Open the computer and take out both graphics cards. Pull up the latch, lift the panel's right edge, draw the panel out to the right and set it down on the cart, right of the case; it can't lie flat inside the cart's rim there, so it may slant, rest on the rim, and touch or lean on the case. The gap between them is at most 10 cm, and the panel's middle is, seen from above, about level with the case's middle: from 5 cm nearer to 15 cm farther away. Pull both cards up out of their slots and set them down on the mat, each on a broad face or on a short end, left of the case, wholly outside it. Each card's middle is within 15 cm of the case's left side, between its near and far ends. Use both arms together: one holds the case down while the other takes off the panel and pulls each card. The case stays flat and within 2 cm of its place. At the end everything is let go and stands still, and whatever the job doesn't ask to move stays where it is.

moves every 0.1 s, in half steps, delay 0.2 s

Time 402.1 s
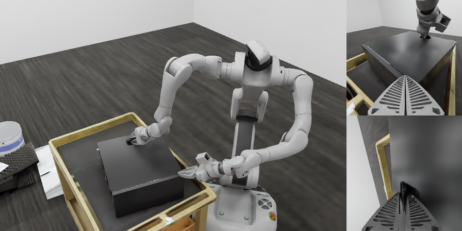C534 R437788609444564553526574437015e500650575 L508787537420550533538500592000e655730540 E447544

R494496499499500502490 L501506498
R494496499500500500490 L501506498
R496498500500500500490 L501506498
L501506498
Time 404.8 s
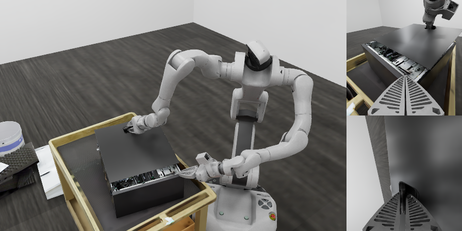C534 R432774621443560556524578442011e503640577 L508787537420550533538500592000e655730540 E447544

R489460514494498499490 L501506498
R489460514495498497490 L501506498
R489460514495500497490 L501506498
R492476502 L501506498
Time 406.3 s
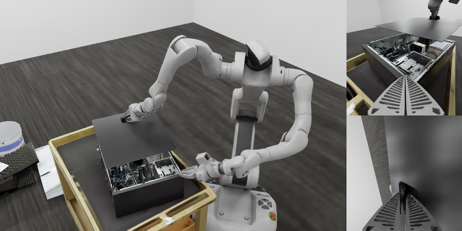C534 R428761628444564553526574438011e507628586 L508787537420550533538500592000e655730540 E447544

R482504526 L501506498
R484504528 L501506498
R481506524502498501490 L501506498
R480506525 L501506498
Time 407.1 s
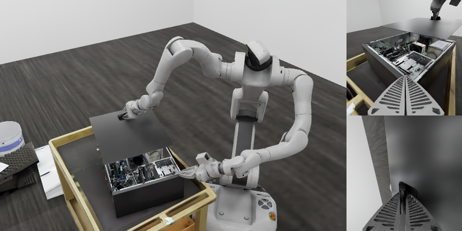C534 R422763637443563552526574439011e503629588 L508787537420550533538500592000e655730540 E447544

R480504525 L501506498
R484506528 L501506498
R484504528 L501506498
R480504525 L501506498
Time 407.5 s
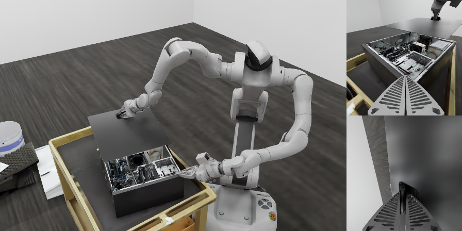C534 R418764642442563552527575439011e501631590 L508787537420550533538500592000e655730540 E447544

R481504524 L501506498
R481504524501498503490 L501506498
R480504525 L501506498
R482504526 L501506498
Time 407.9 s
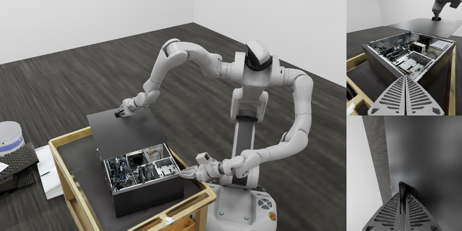C534 R415764646441563551527575439011e499633591 L508787537420550533538500592000e655730540 E447544

R481502528 L501506498
R479502527 L501506498
R479504527 L501506498
R480504525502498501490 L501506498
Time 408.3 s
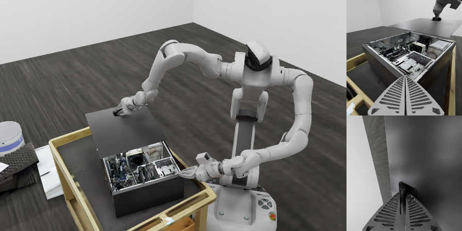C534 R412765651441563551527575439011e497634592 L508787537420550533538500592000e655730540 E447544

R481502524 L501506498
R483502525 L501506498
R480502525 L501506498
R479502527499498502490 L501506498
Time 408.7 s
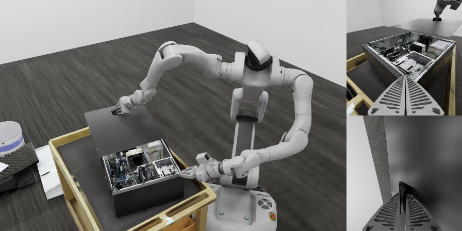C534 R408766656440562551527575440011e495636594 L508787537420550533538500592000e655730540 E447544

R479502527 L501506498
R481502528 L501506498
R479502527 L501506498
R480500530 L501506498
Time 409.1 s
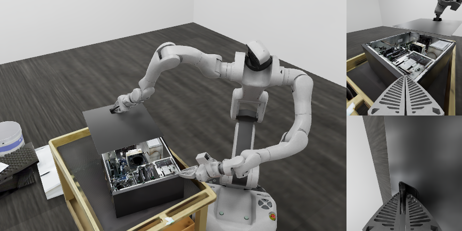C534 R405767660440563550528575439011e493638596 L508787537420550533538500592000e655730540 E447544

R482500526 L501506498
R482502526 L501506498
R480502525500498500490 L501506498
R479500527 L501506498
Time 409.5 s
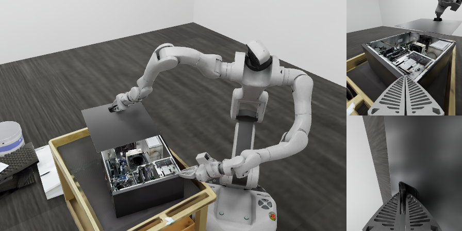C534 R402767664440563550528575439011e491640598 L508787537420550533538500592000e655730540 E447544

R479500527 L501506498
R479500527 L501506498
R480500530499498502490 L501506498
R480502530 L501506498
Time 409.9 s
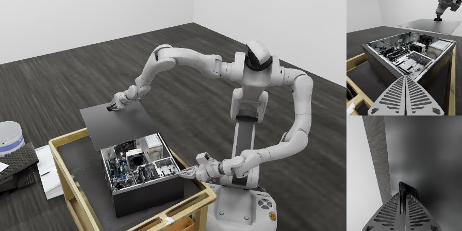C534 R398768669440563549529574439011e489642601 L508787537420550533538500592000e655730540 E447544

R482502526 L501506498
R481500524 L501506498
R481498528 L501506498
R480500530 L501506498
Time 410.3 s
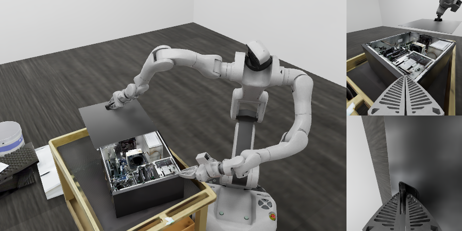C534 R395769673439564548529574439011e488644604 L508787537420550533538500592000e655730540 E447544

R480500530500498500490 L501506498
R483500532 L501506498
R482500531 L501506498
R479500527 L501506498
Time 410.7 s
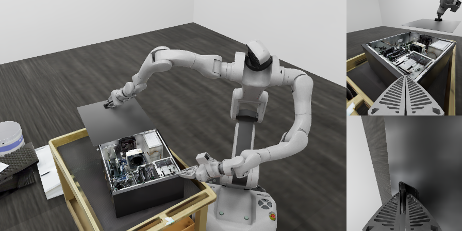C534 R391769678439564547530573439011e486646607 L508787537420550533538500592000e655730540 E447544

R482498526 L501506498
R484500530 L501506498
R483502532500498500490 L501506498
R484500535 L501506498
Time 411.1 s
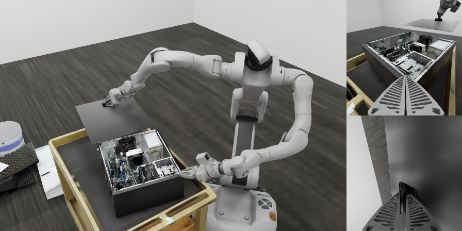C534 R387770682438564546530573439011e485649610 L508787537420550533538500592000e655730540 E447544

R482500531 L501506498
R479498527 L501506498
R482498531 L501506498
R484500535 L501506498
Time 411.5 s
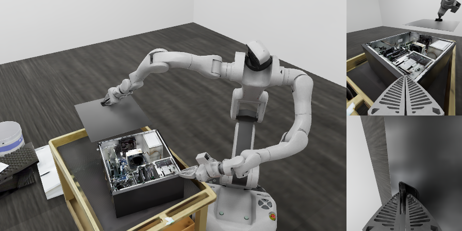C534 R384770687438564545531573439011e483651613 L508787537420550533538500592000e655730540 E447544

R488500532 L501506498
R486500531501500498490 L501506498
R486502531 L501506498
R484502535502498501490 L501506498
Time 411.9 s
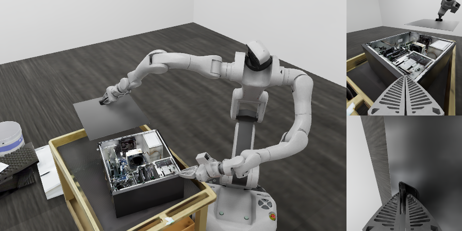C534 R380771692438565544532572438011e482655618 L508787537420550533538500592000e655730540 E447544

R485502533 L501506498
R483502532 L501506498
R482500531 L501506498
R485504533 L501506498
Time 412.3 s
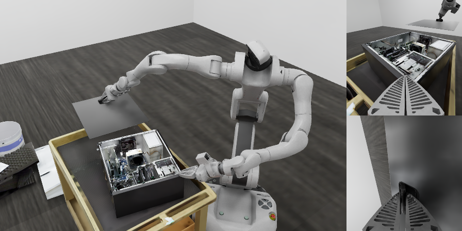C534 R377772696438565544532572439011e482658621 L508787537420550533538500592000e655730540 E447544

R490502524 L501506498
R493510519 L501506498
R493520516 L501506498
R492522521503500502490 L501506498
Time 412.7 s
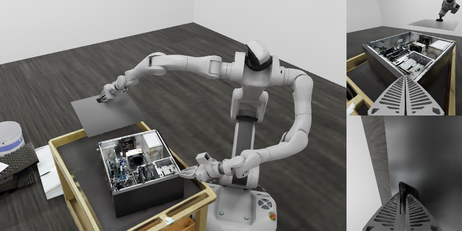C534 R374773700437565544532573439011e481661625 L508787537420550533538500592000e655730540 E447544

R493522524 L501506498
R493522524 L501506498
R492514521504500500490 L501506498
R497516517 L501506498
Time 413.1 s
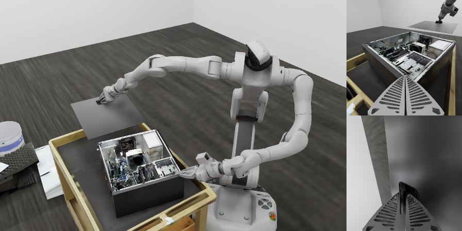C534 R372778702437564544532573440011e481667630 L508787537420550533538500592000e655730540 E447544

R500522512505500503490 L501506498
R504526509 L501506498
R503524511503502502490 L501506498
R499522509505502503490 L501506498
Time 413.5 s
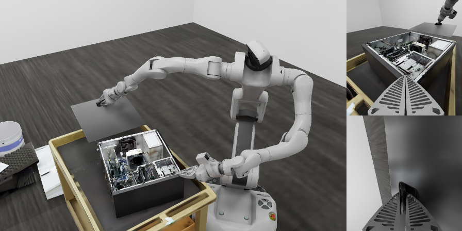C534 R371784703436562545532575441011e481672634 L508787537420550533538500592000e655730540 E447544

R501524510505500503490 L501506498
R503524514506500501490 L501506498
R503516514e501526498 L501506498
R502516515503502502490e500526496 L501506498
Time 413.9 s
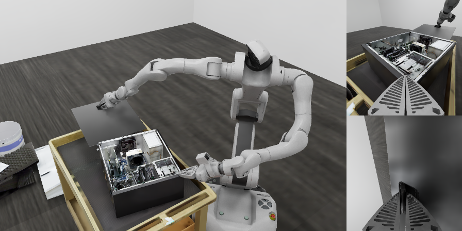C534 R371790702435561546531576443011e482677636 L508787537420550533538500592000e655730540 E447544

R500516516507500504490 L501506498
R500516516507502504490 L501506498
R503518518506502501490 L501506498
R504518521506502501490 L501506498
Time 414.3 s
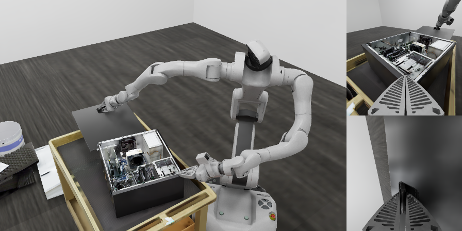C534 R371794701434559547530577444011e483682637 L508787537420550533538500592000e655730540 E447544

R505518524508502502490e500534496 L501506498
R507516527508502502490e494532483 L501506498
R503512527511500502490 L501506498
R503512523508500502490 L501506498
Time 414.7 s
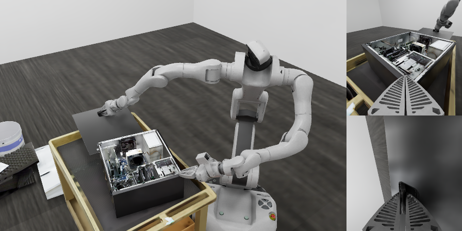C534 R372801700434558548529579445011e484690638 L508787537420550533538500592000e655730540 E447544

R500506523508500502490 L501506498
R501506522507502504490e494526475 L501506498
R498506515507502504490e493526468 L501506498
R496510507506498501490 L501506498
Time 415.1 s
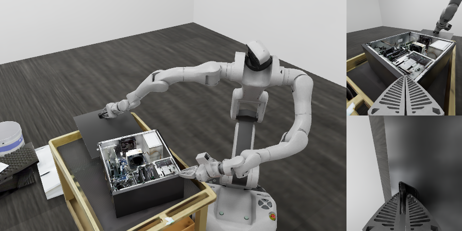C534 R373805702434556551527580447011e483695636 L508787537420550533538500592000e655730540 E447544

R497508505 L501506498
R498504511503500502490 L503506499
R498504511e499522478 L503506499
R500502512e499522474 L501506498
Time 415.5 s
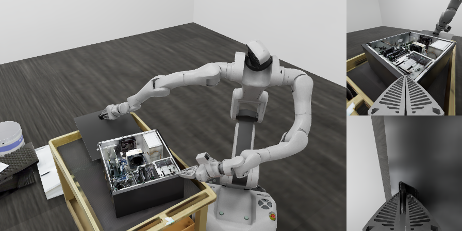C534 R372808701433554551528581449011e483699632 L508787537420550533538500592000e655730540 E447544

R496504502505498503490 L501506498
R496506500 L501506498
R496498507 L501506498
R497494510 L501506498
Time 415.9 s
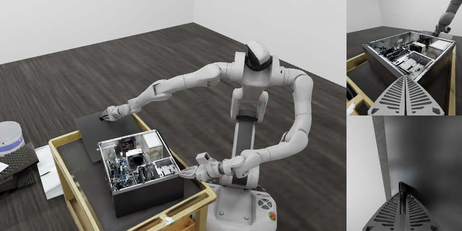C534 R373810702433553552527582450011e483703629 L508787537420550533538500592000e655730540 E447544

R498498511e501518479 L503506499
R498500511503502502490e501522475 L503506499
R499504502 L501506498
R501502505 L501506498
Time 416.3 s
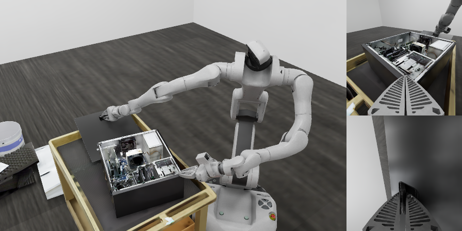C534 R372810702433552552526583450011e483705627 L508787537420550533538500592000e655730540 E447544

R502496513 L503506499
R500498512502502504490e504520486 L503506499
R501500510e506524482 L501506498
R501506505 L501506498
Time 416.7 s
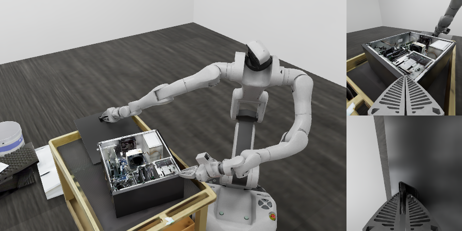C534 R372811702432551553525583451011e484708626 L508787537420550533538500592000e655730540 E447544

R502504508 L503506499
R501500510503500502490 L503506499
R504502509e505518491 L501506498
R504502509e506518490 L501506498
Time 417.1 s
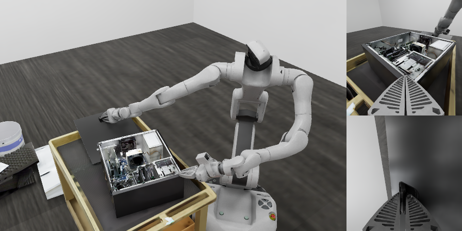C534 R372813701432551553526584452011e484711624 L508787537420550533538500592000e655730540 E447544

R504500509 L503506499
R502498508 L503506499
R500496507 L501506498
R499496509 L501506498
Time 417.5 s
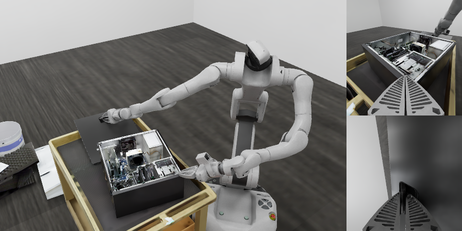C534 R372813701431550553525585453011e485713622 L508787537420550533538500592000e655730540 E447544

R499496509 L503506499
R502496508 L503506499
R502496508 L501506498
R501496505 L501506498
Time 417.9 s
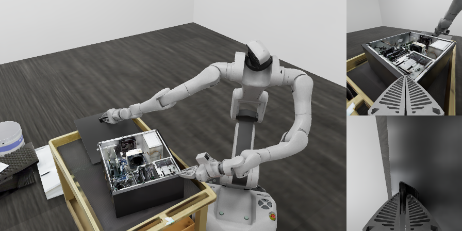C534 R372813701431550553525585453011e485713623 L508787537420550533538500592000e655730540 E447544

R499498502 L501504498
L503506499
L503506499
L501506498
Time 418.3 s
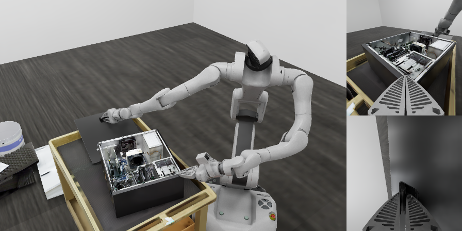C534 R372813702431550553525585453011e485713623 L508787537420550533538500592000e655730540 E447544

R501502503 L501506498
R501504503 L501504498
L503506499
R502504501 L503506499
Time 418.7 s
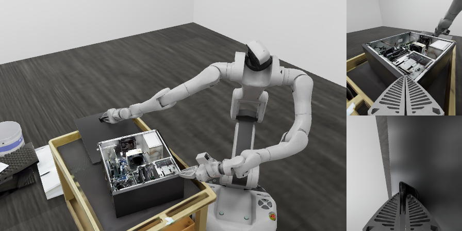C534 R372813702431550553525585453011e485713623 L508787537420550533538500592000e655730540 E447544

R502506501 L501504498
R502504501 L501504498
R500504500e504514493 L501506498
R500506500e506516494 L501506498
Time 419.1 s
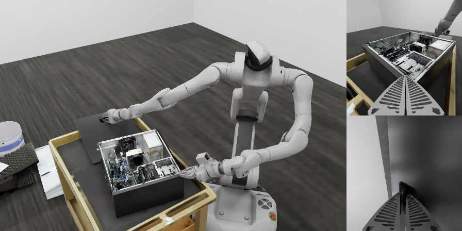C534 R372814702431550553525585453011e486714624 L508787537420550533538500592000e655730540 E447544

R502510497 L503506499
R502510497 L503506499
R500510496 L501504498
R502510497 L501506498
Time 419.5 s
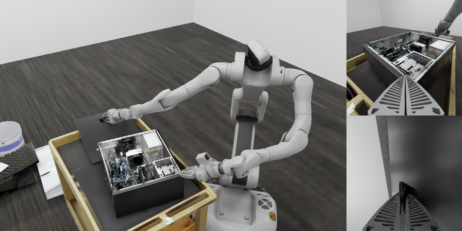C534 R372814703431549554524585453011e486716623 L508787537420550533538500592000e655730540 E447544

R502510497 L503506499
R500512496 L503504499
R500500500 L501506498
R500500500500500500490 L501506498
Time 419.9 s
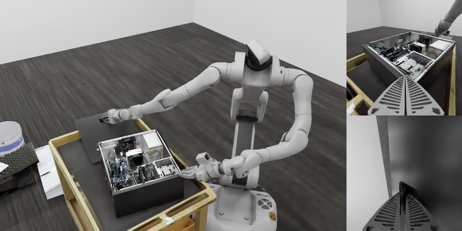C534 R372815703431549554524585454011e486716624 L508787537420550533538500592000e655730540 E447544

R496504495 L501504498
R498504496 L501504498
R499504497 L501504498
R499506497 L501504498
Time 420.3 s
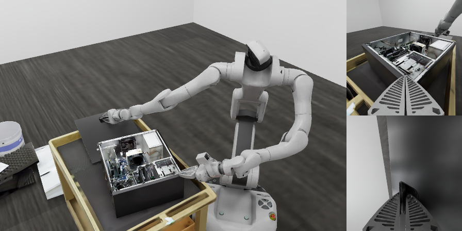C534 R372814703431548554524585454011e486716624 L508787537420550533538500592000e655730540 E447544

R499504497 L501506498
R499504497 L501506498
R502504497 L501504498
R502504497 L501504498
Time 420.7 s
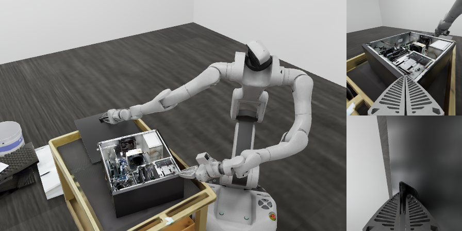C534 R372815703431548554524585454011e487717625 L508787537420550533538500592000e655730540 E447544

R502504497 L501504498
R502504497 L501504498
R500504496 L501506498
R499504497 L501504498
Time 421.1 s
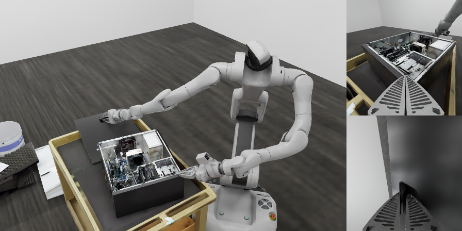C534 R372815703431548554524585454011e487717625 L508787537420550533538500592000e655730540 E447544

R499504497500500500514 L501504498
R499502497500500500505 L501504498
R500500500 L501504498 B500500500
R500500500 L501506498
L501504498
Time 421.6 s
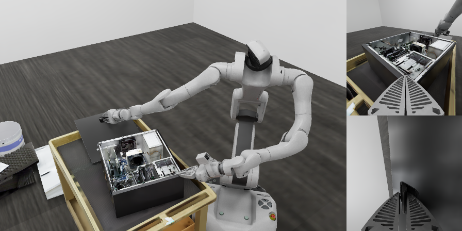C534 R372814703431548554524586454016e487717625 L508787537420550533538500592000e655730540 E447544

L501504498
L501504498
L501506498
R504498493 L501504498
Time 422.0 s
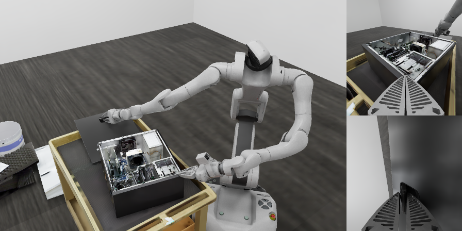C534 R372814704431548554524585454016e486716624 L508787537420550533538500592000e655730540 E447544

R509496489 L501504498
R510498483 L501506498
R511498481 L501506498
R513496478500500500505 L501504498
R518496474500500500505 L501504498
